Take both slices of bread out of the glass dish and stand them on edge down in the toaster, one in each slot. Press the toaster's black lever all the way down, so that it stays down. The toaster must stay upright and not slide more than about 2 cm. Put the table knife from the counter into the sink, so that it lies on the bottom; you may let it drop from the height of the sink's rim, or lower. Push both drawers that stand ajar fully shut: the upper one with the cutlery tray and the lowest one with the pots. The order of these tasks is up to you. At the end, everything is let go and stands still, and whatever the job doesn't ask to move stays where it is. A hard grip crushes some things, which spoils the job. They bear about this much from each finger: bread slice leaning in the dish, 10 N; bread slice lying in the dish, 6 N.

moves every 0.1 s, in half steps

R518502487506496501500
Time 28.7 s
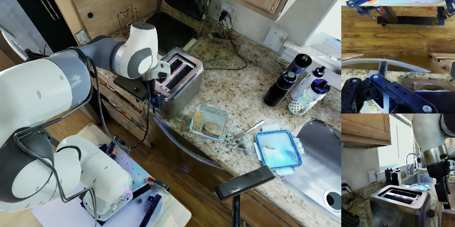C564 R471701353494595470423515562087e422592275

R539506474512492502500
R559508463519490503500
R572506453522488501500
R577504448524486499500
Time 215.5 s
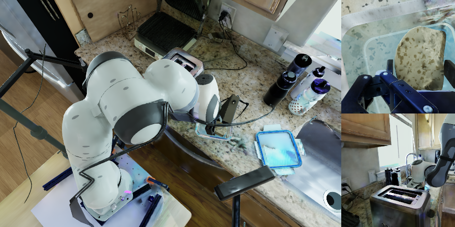C564 R551746350529595485459498409071e473602309

hold
hold
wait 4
R500496500500500500493
R500496500500500500493
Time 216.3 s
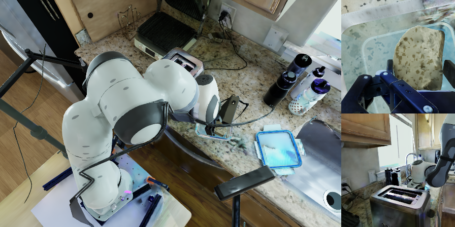C564 R551746350528595485459497409067e473602309

R500496500500500500494
hold
hold
hold
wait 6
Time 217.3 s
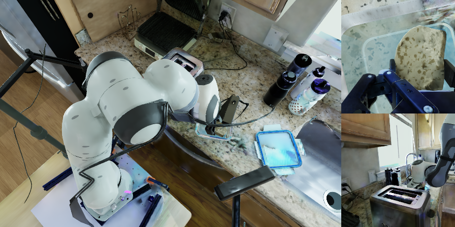C564 R551746350529595485459498409064e473602308

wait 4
R498500500
R498498500
R498494500
R498492500
R496490501
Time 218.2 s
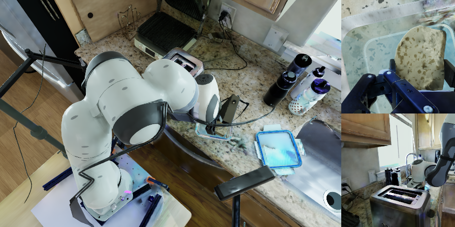C564 R551745350529594485459498409064e472601308

R496488499
R494490499
R494494499
R496496499
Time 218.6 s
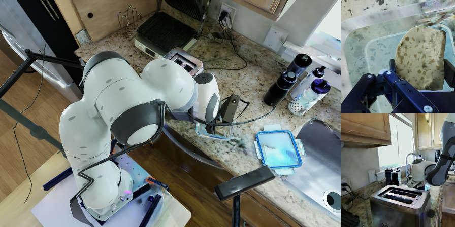C564 R551744350529594485458498409064e471601308

R496500499
R496500499
R496500499
hold
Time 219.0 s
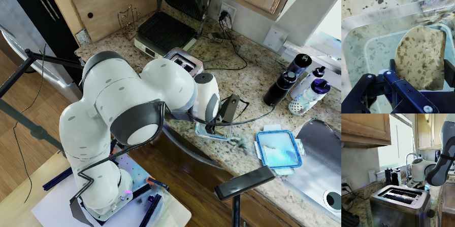C564 R551744350529595485458498409064e471601308

hold
hold
hold
hold
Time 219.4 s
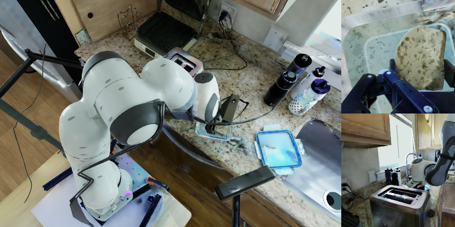C564 R550744350528595484459497409064e471601308

hold
hold
hold
hold
R498484502503496504500
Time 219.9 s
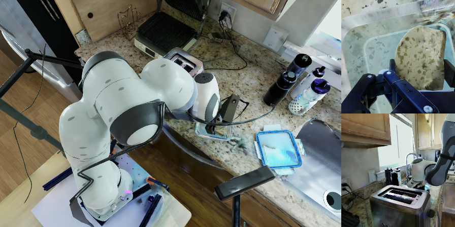C564 R551744350528595484459497409064e471601308

R494468503505494509500
R491462505511488519500
R486462504514484528500
R482468503515480534500
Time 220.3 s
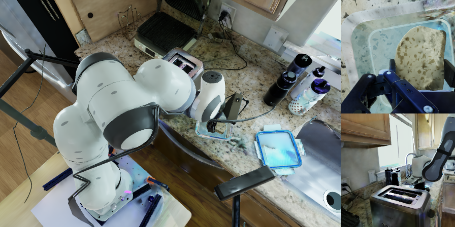C564 R548739351517598492465498406064e469599304

R480474503516478538500
R481482507516480540500
R486484512516484542500
R490486516516486544500
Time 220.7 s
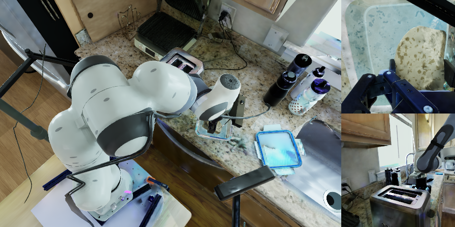C564 R543736350498600500474499403064e467597301

R493488519516486544500
R497492521517486546500
R499500524517486546500
R502506526517488548500
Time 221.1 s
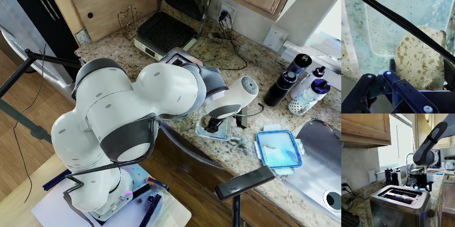C564 R537731351473596506483502401064e471599299

R504512526517490550500
R503516524516492552500
R505518523516494552500
R505520521514494553500e624588478
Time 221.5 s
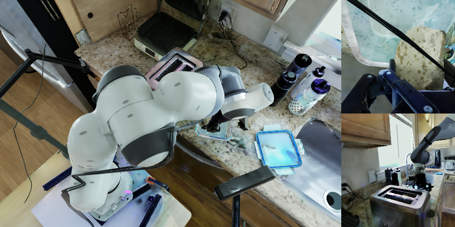C564 R533729352452587510487505401064e479603298

R505522521513496551500e622596474
R513524518510498539500
R516526514507498535500
R514524510505496534500
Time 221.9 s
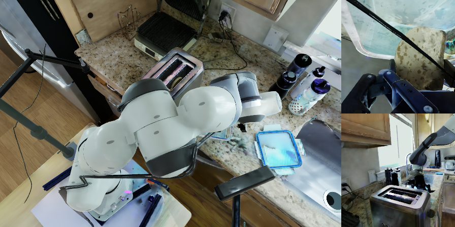C564 R531729354434573514489508401064e491611295

R509526509504496528500
R509532509501498522500e567572476
R511534506500500516500e557564472
R514532502497502510500
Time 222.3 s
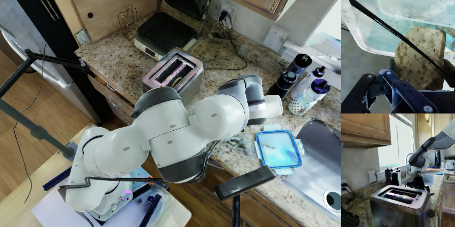C564 R529730356424564515491512401064e497618293

R521530495495504505500
R521528493490504503500
R520526495488502502500
R520526495488502502500
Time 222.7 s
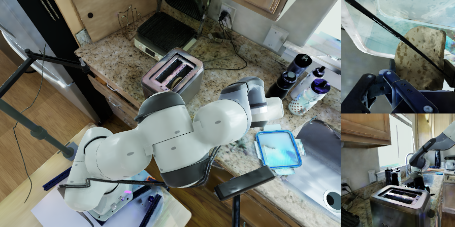C564 R529730355424563515490512401064e499620291

R516524498490502501500
R512522500494502503500
R506514501
R502506502
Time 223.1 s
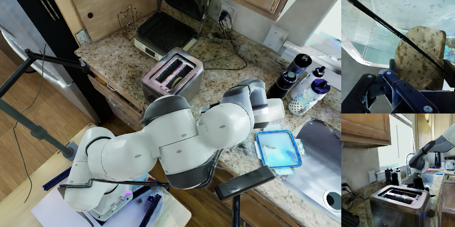C564 R531734355423562515489509401064e502623291

hold
R498496500
R498494498
R495496497
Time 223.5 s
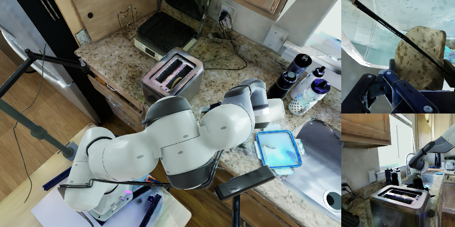C564 R532734355423562515489509401064e502624291

R497496496
R497496496
R497496494
R497496494
R497496494
R497498494
R495500497
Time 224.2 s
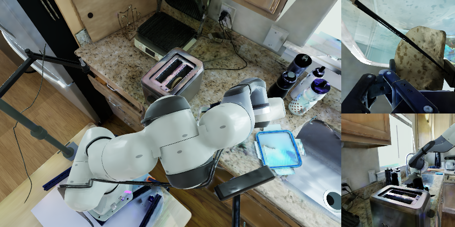C564 R532733355423562514489509401064e502624291

R495504497
R495504497
R496504499
hold
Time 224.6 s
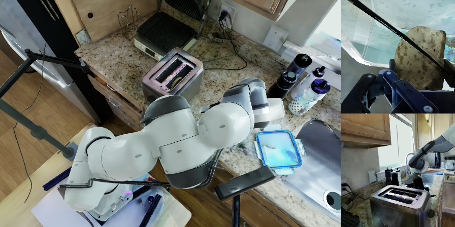C564 R531733355423562514489508401064e502623291

hold
hold
hold
hold
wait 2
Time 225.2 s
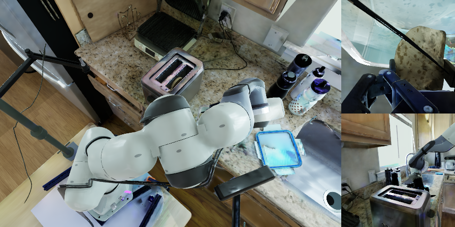C564 R531733355423562514489508401064e502623291

hold
hold
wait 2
R498502500499500496500
R496506501499500494500
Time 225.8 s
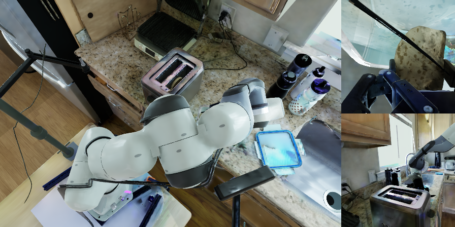C564 R531734355424563514489508401064e501623291

R492506499
R488506500e497494482
R490504497e501500478
R492504499
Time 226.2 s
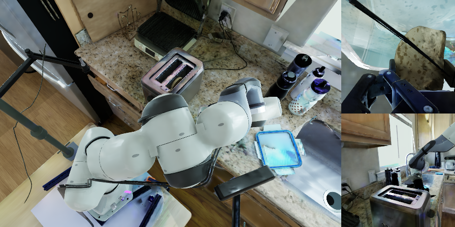C564 R530735355425565513490509401064e501622291

R493502497
R495502497
R496502499
Re508510475
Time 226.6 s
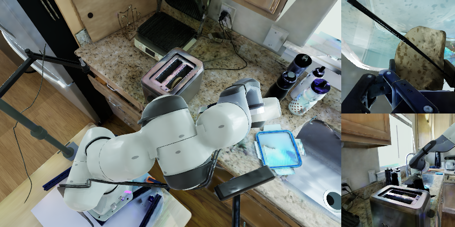C564 R529735355425565514490509401064e500622290

Re508510475
hold
R502504502
R503508504
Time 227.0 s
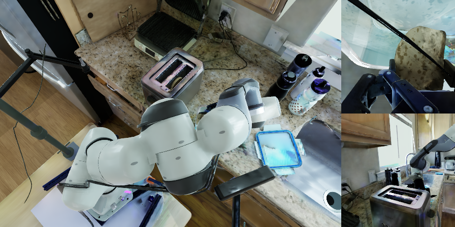C564 R529734354425565513490508401064e501621287

R503508506
R505506505
R505502505
R507498505
